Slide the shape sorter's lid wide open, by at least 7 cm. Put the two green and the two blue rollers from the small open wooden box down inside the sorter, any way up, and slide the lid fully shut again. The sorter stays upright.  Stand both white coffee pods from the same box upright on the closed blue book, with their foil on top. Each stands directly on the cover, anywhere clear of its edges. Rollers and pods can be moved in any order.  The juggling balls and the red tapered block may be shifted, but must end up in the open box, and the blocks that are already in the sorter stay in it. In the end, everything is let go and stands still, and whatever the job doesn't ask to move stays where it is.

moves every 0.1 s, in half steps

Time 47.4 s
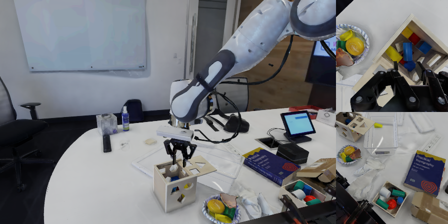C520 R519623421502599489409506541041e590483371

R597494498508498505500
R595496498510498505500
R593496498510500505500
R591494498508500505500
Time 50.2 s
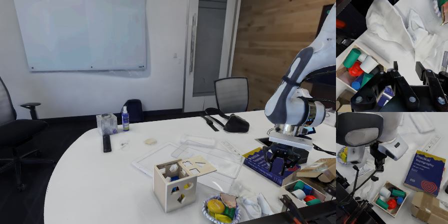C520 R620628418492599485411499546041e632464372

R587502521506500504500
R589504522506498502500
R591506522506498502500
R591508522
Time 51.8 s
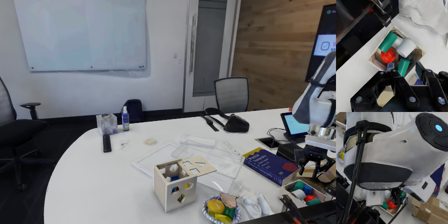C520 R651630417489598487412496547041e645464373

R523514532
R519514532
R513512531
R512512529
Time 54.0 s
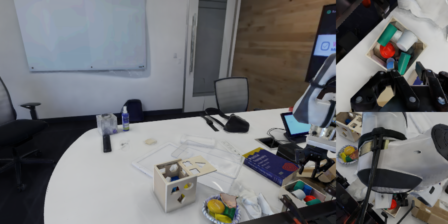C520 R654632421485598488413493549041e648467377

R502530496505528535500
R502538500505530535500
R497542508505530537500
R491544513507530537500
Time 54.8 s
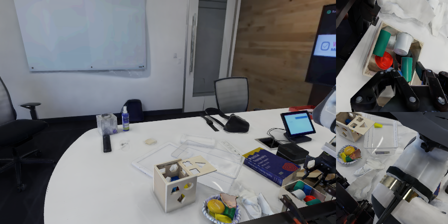C520 R655640418454589500435466568041e671475377

R468546519502506504500
R476536518
R483536515
R489536513
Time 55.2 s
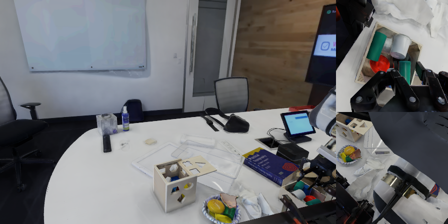C520 R652643419452588500436465568041e673479379

R489536511
R491532511
R491532509
R491532509
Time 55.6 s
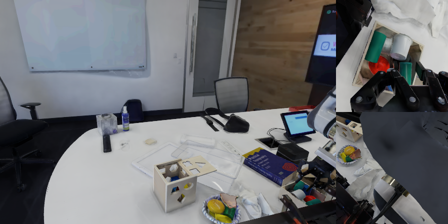C520 R650645419452588500436465568041e674481381

R489534509
R489534509
R491528509
R495524510
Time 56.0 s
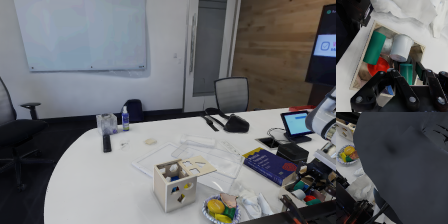C520 R649647419452588500436465568041e675483382

R497520510
R497518510
R497516508
R497516508
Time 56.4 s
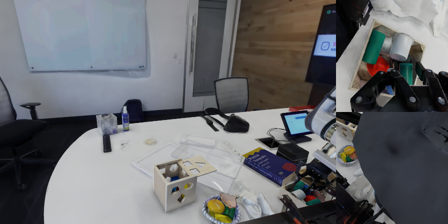C520 R649648420453588501436465569041e675484383

R498516506
R498512504
R500508502
hold
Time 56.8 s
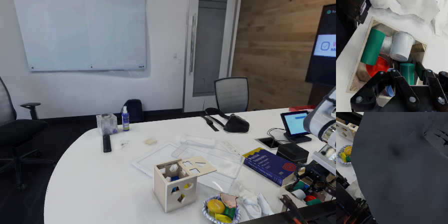C520 R649650420453588502437465569041e676485384

hold
R500496500
R500496500
R500496498
R500496498
R500496498
R500496498
R500496498
R500496498
R500496498500500500460
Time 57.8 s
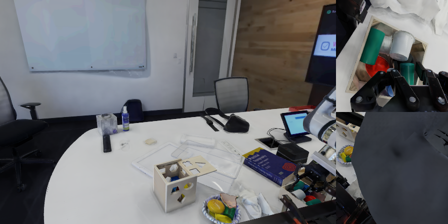C520 R649650420453588502437465569039e676486384

R500496498500500500460
R500496498500500500462
R500496498500498500471
R500496498500498500472
R500496498500500500472
R498496498
R498498496
R498498496
R498498498
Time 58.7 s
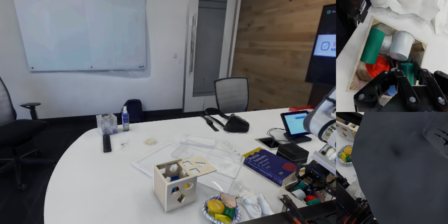C520 R649650420453588502437465569028e676485383

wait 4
R498480500
R498460500
R498432500500500496490
R500412500499500492490
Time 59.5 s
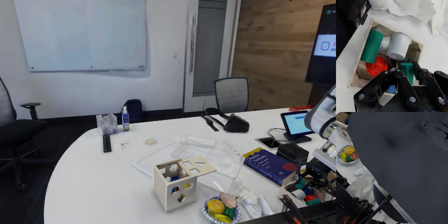C520 R649645421454589503436465569028e673481381

R488402499497500486490
R476398496498500482490
R453412492496496474490
R437428489497494468490
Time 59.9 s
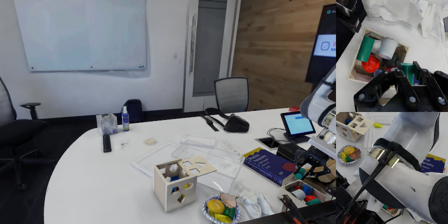C520 R645633422461592502433470568028e661470375

R425448490497492466490
R418464491497492466490
R418476493498492474490
R422482497500492480490
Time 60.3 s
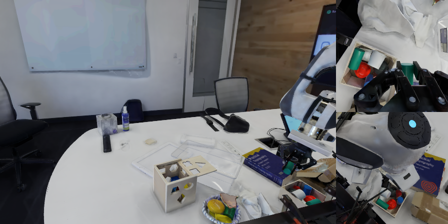C520 R630627420475597499426481565028e645463372

R428488500499492486490
R429490504499494490490
R427492506501494492490
R425494508501494492490
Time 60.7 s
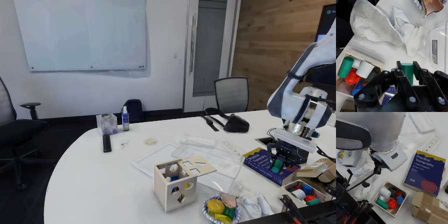C520 R617625419479598497423485562028e637462370

R421494507501494492490
R419496511501494492490
R416494515502494494490
R414496519502494494490
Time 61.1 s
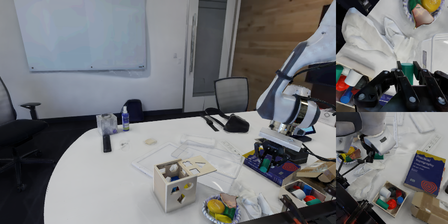C520 R603623418481598496420487558028e630462369

R414496521502494494490
R412496521501494494490
R410498521500494496490
R408500518498494496490
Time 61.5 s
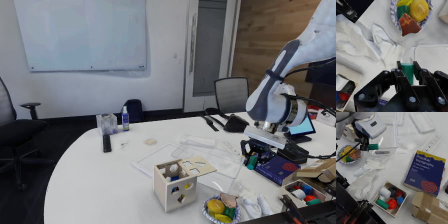C520 R589621419484599497417488555028e624462367

R408502516496494496490
R410506517496494496490
R410508517497494494490
R410512519497494494490
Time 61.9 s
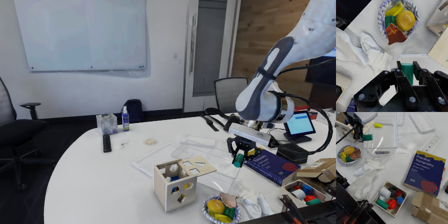C520 R575619419485599496415489552028e618462365

R408516518497494494490
R408518520497494494490
R408520520497494494490
R410522523497494492490
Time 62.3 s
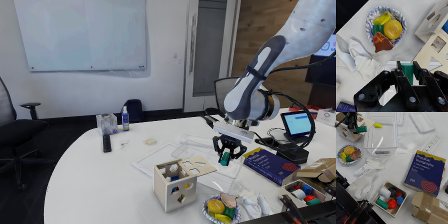C520 R561617418486599495413490549028e613464365

R410524523497494492490
R408526524495494494490
R408526524494494496490
R409528526494496496490
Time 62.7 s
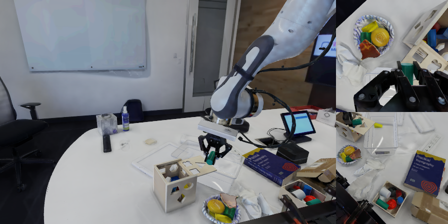C520 R546616418486599493412491546028e607467366

R409530526494496496490
R408532524494496496490
R408534524494496498490
R406536524494496498490
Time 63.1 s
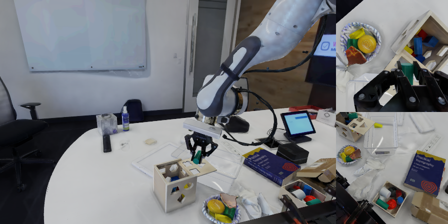C520 R533616419485598491411491544028e602471367

R412538525494496498490
R420538523494496496490
R432536522494496496490
R454534522496498496490
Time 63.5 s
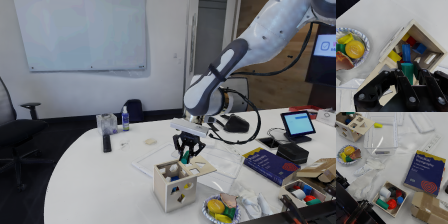C520 R521617419484598488410491542028e597475369

R462534521
R470534520496500496490
R470532518496500496490
R472532518497500494490
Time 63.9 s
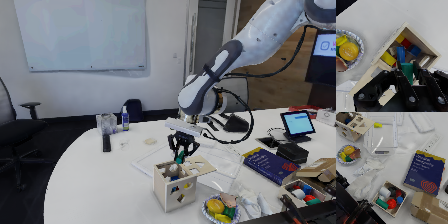C520 R516617419484598487409491541028e595477370

R476530518
R478530518
R480532518498500496490
R480532518
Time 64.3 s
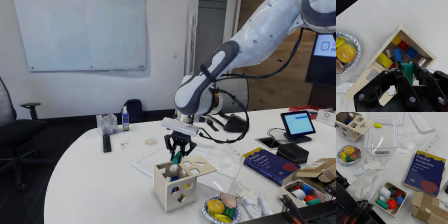C520 R513617419484598486409491541028e593479371

R489532517
R493532517
R497530516499500494490
R499530516499500494490
